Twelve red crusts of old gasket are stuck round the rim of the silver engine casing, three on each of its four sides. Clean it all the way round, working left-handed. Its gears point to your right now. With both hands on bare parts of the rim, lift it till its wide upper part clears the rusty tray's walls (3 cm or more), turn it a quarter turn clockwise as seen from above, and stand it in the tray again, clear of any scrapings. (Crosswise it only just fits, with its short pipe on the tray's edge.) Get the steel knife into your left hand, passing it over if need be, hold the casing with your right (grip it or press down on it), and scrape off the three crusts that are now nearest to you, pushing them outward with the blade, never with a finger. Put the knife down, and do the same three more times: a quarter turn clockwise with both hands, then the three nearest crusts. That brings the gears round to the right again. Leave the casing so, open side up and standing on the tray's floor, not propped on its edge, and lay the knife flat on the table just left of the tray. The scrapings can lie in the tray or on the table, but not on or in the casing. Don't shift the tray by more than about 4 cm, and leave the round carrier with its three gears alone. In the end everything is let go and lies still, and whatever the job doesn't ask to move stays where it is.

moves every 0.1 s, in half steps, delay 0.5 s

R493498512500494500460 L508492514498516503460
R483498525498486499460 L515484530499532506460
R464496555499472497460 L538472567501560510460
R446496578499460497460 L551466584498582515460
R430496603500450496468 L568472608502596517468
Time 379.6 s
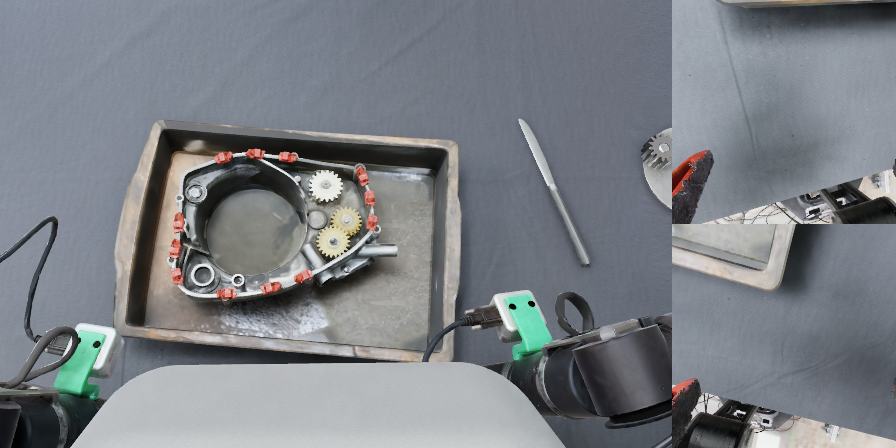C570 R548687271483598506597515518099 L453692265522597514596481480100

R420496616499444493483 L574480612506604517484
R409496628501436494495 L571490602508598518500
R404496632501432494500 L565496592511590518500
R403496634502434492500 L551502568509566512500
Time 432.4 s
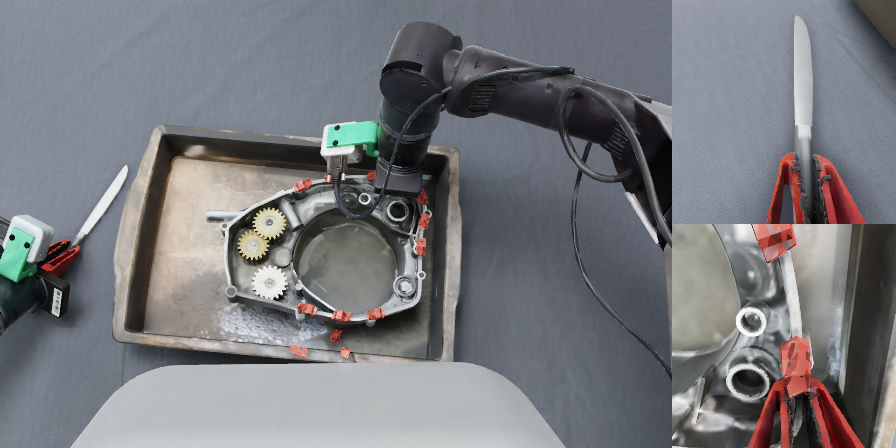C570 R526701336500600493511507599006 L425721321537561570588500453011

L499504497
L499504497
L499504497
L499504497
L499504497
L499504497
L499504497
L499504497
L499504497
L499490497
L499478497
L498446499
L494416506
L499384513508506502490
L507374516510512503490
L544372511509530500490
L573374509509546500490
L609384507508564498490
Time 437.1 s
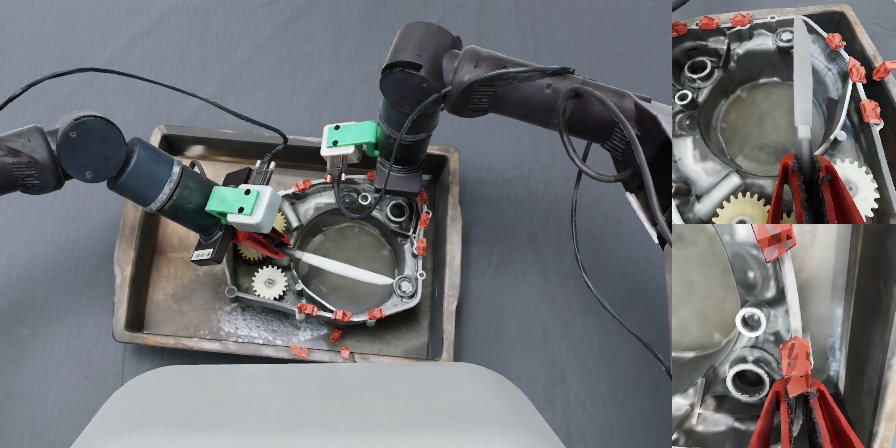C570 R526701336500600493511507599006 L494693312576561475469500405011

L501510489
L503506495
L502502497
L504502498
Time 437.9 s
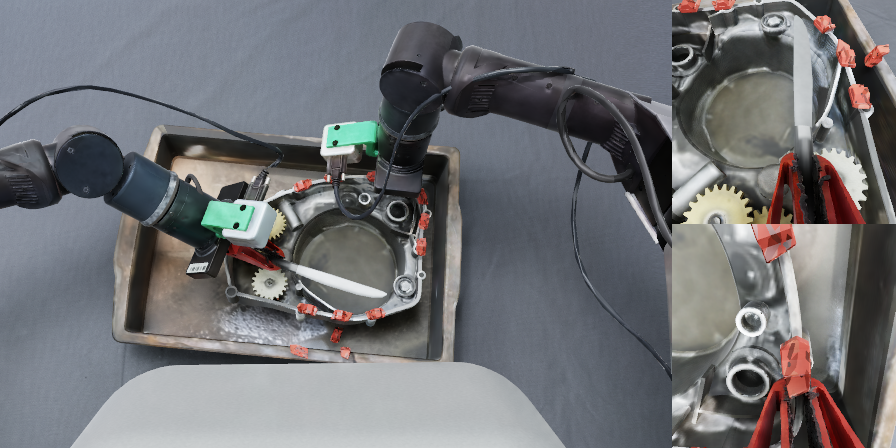C570 R526701336500600493511507599006 L492696309575561475469500405011

hold
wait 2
L500500496
L498500492
L494500483
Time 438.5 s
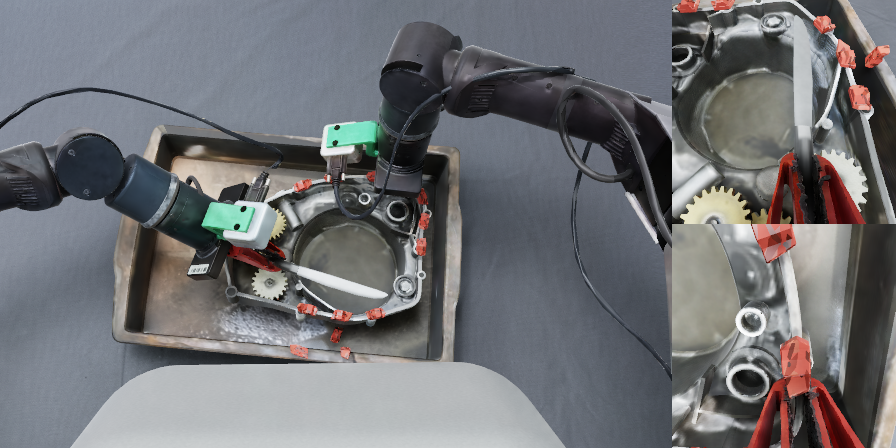C570 R526701336500600493511507599006 L493697308575561475469500405011

L490502478
L486502471
L485502466
L486502464
L486502469
L487502474
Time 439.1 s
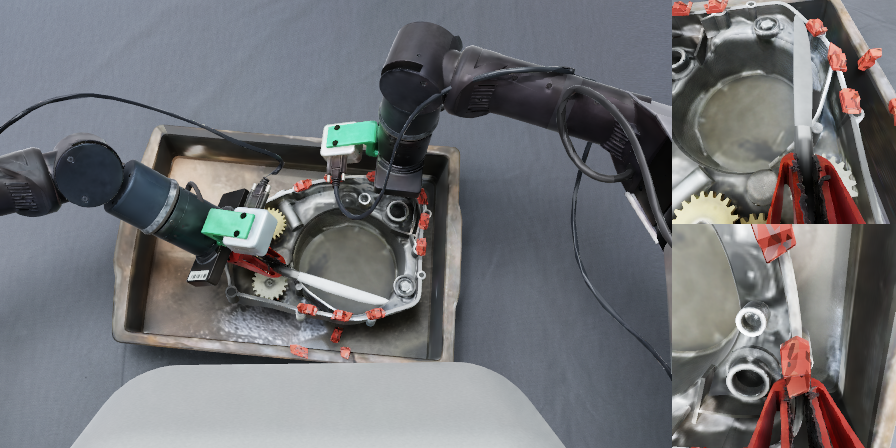C570 R526701336500600493511507599006 L492696306576561476469500405011

L490502481
L493492492
L498482496
L497470501
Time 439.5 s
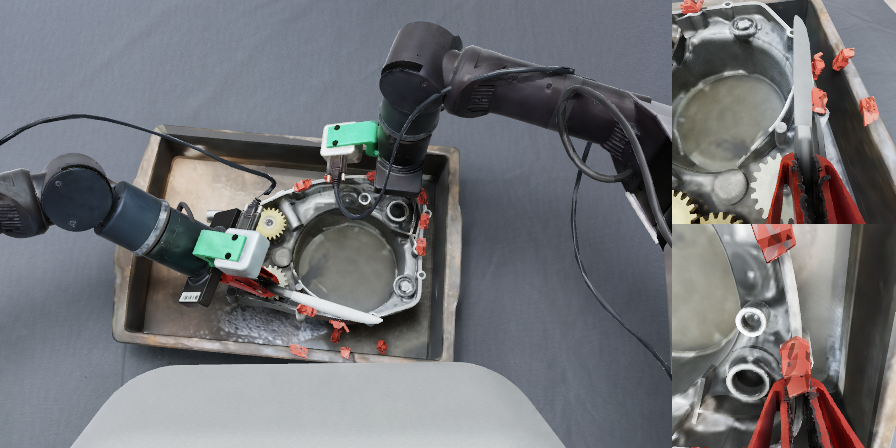C570 R526701336500600493511507599006 L490697300575561475469500405011

L497460505
L496466507
L497476505
L498488503
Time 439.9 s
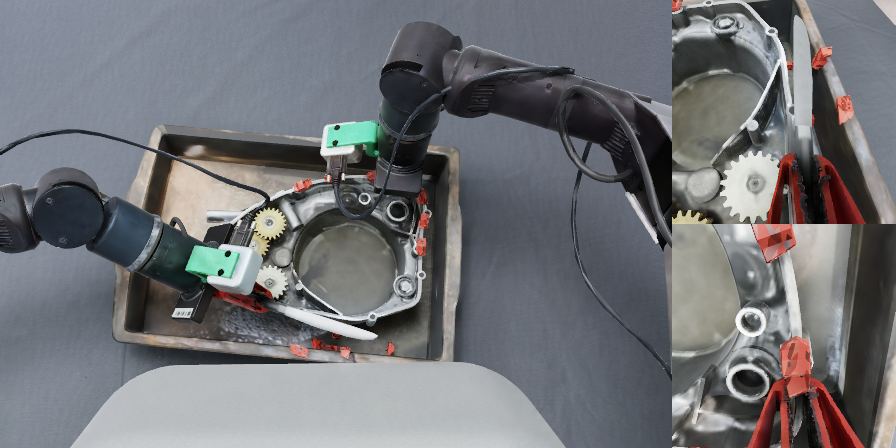C570 R526701336500600493511507599006 L489696296575561474469499405011

L499494502
L499496502
L497496501
L496496502
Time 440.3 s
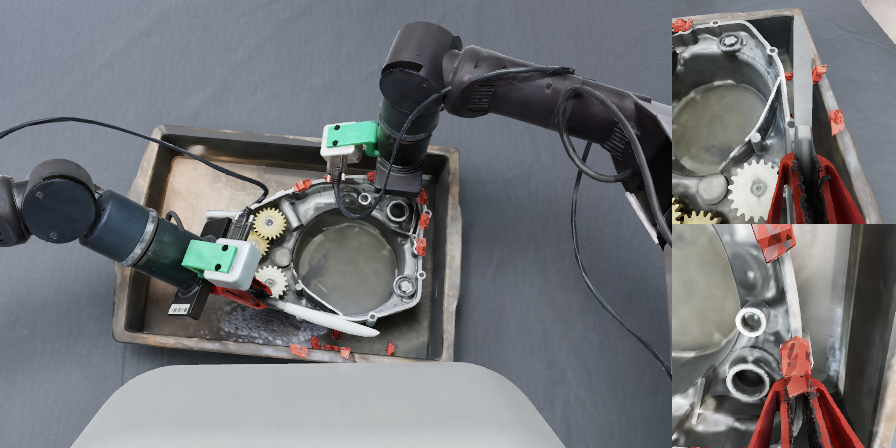C570 R526701336500600493511507599006 L489690297576561475469499405011

L498496503
L498498503
hold
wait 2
L485500505501490503490
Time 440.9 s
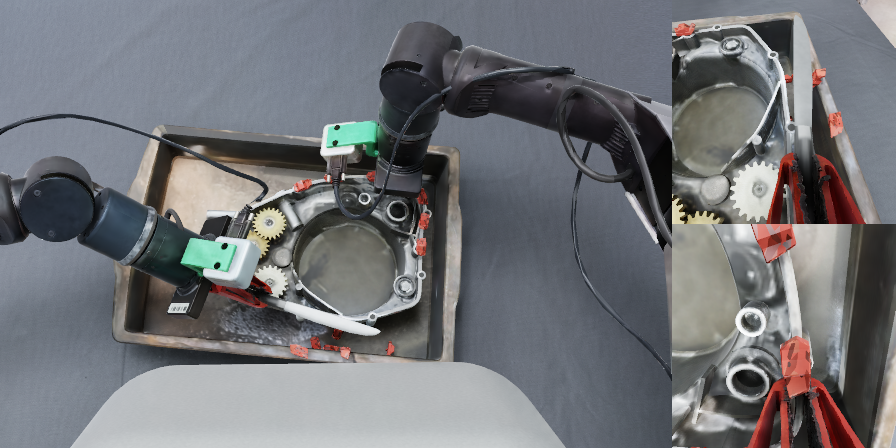C570 R526701336500600493511507599006 L489690297576561475469500405011

L468500512501480503490
L433500521502460501490
L405502529501444498490
L373506533500430500490
L355508537499420502490
L345506538502414501490
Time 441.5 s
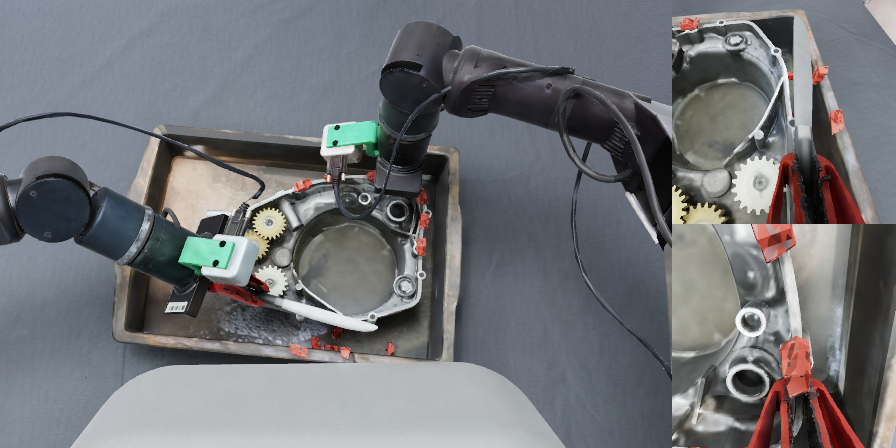C570 R526701336500600493511507599006 L486689299577562483479499402011

L341504536502414501490
L351514530502420501490
L361520529503426502490
L387546521502440504490
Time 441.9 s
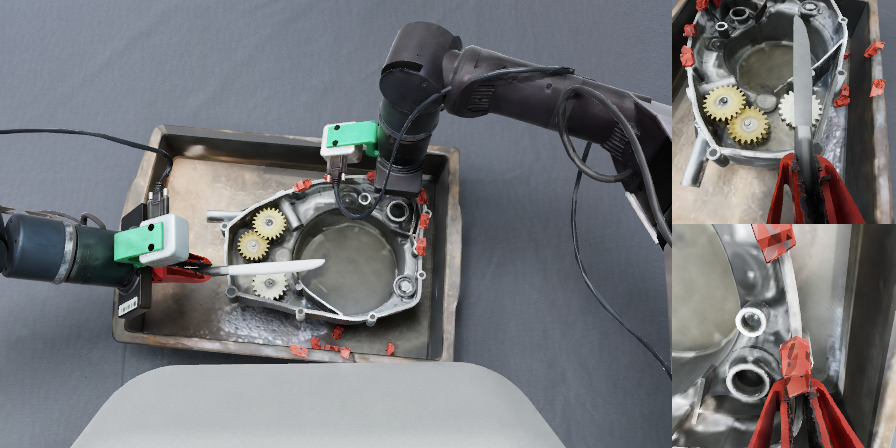C570 R526701336500600493511507599006 L466689307577561517522498403011

L406570515501452505490
L444592505498470503490
L475604500498486503490
L501602494
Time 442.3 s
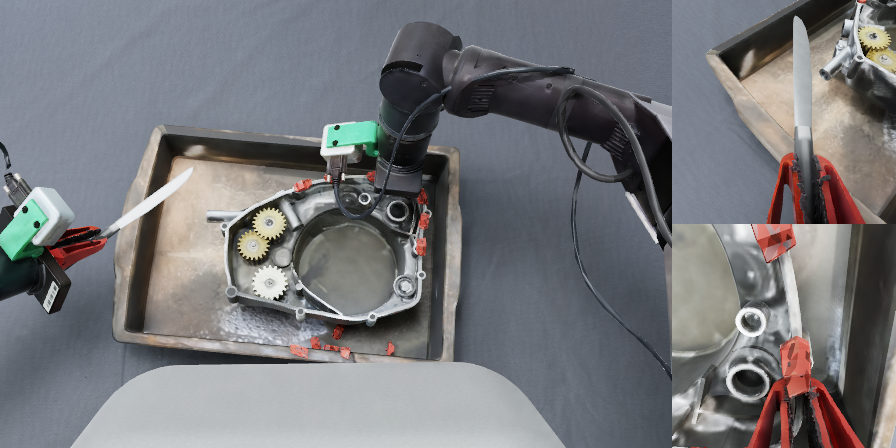C570 R526701336500600493511507599006 L437690316555560558574497433011

L508598493
L508576493
L511560493
L510536494
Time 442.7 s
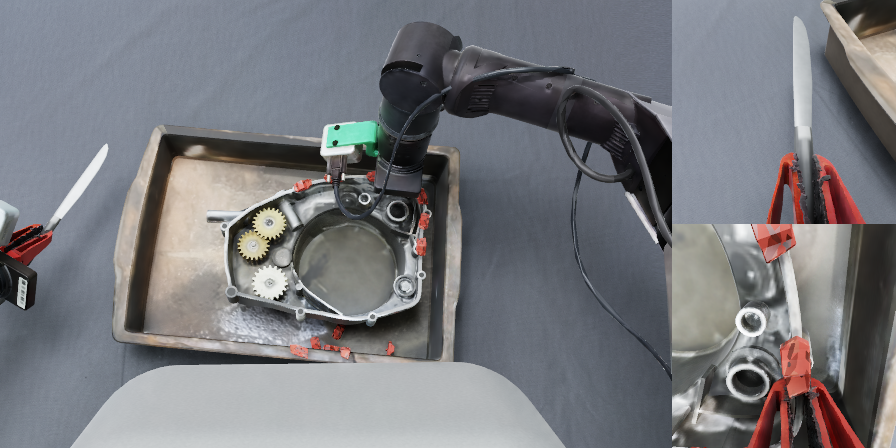C570 R526701336500600493511507599006 L424704319538561570588500453011

L507522495
L507510495500502500520
L505506496500502500520
L505506496498502499516
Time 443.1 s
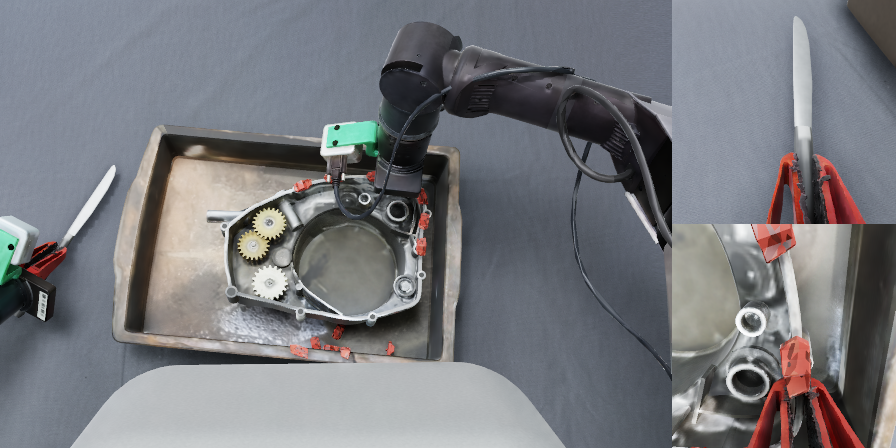C570 R526701336500600493511507599006 L423718319537561570588500453011

L506506494
L505506496
L504504498
L504504498
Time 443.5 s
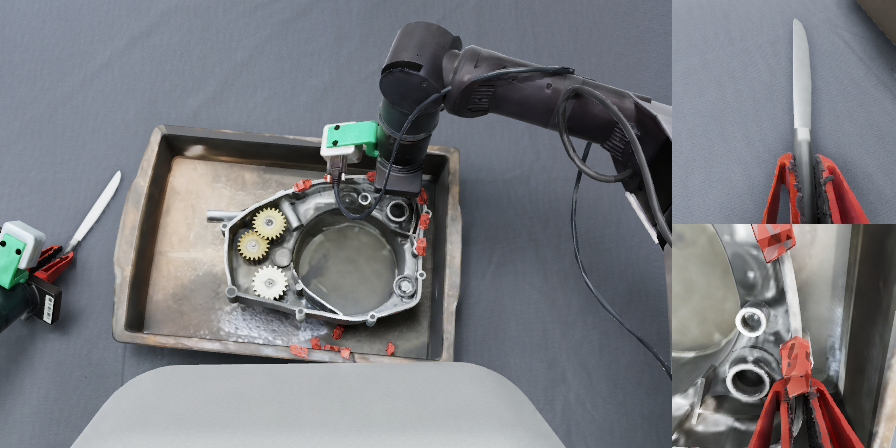C570 R526701336500600493511507599006 L424720319537561570588500453028

hold
hold
hold
hold
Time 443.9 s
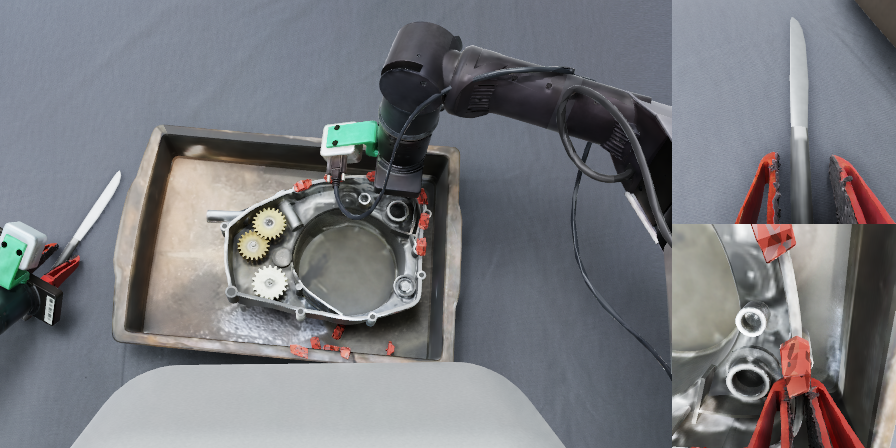C570 R526701336500600493511507599006 L424720318538561569588500453030

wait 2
L500486500
L500474500
L513444498496506502500
L523418497494514506500
L555394492487530511500
L578388485479544516500
L614382478475560523500
L634384475475572532500
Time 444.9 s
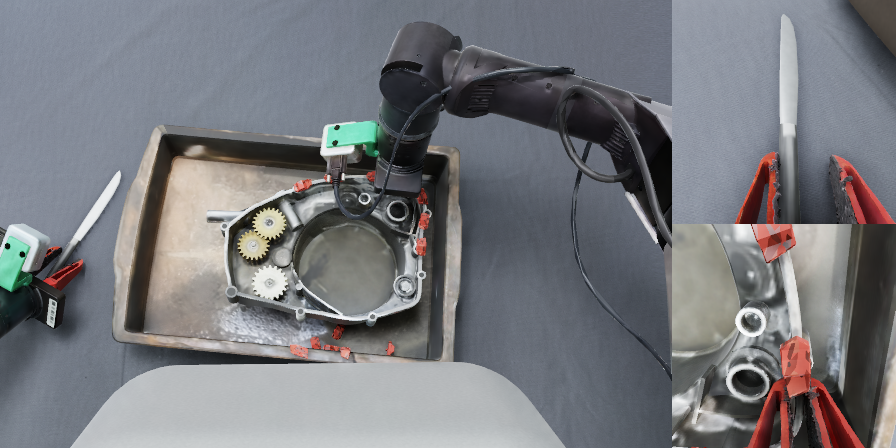C570 R526701336500600493511507599006 L426718316539564566586499450030

L657400472479580536500
L665416472483584541500
L663450469489584544492
L658472470496582544492
